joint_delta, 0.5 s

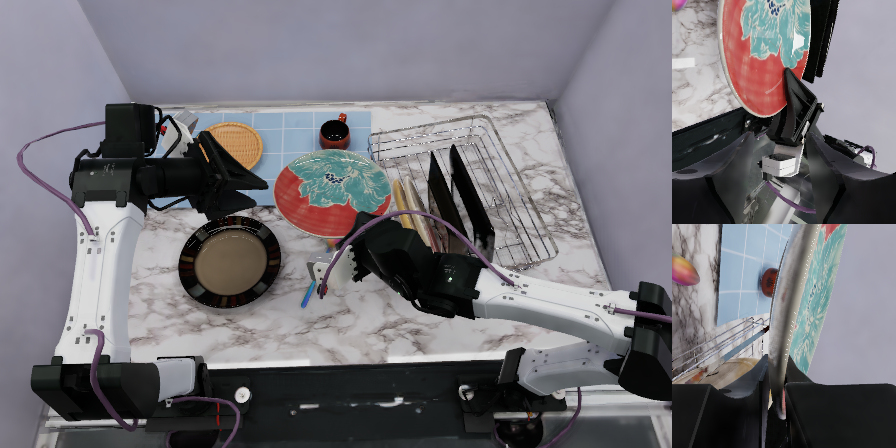R joints 64 73 54 -8 25 -73, 257 -9 238, 72 54 -43, 41 18 90, 9. L joints 0 73 86 -64 48 -43, 257 168 338, 43 -73 -54, 21 -50 84, 44. Camera -166 43 953, 50 -1 -86, -1 -100 1

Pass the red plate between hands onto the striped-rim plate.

R502487502564519492491 L500500500500500500501
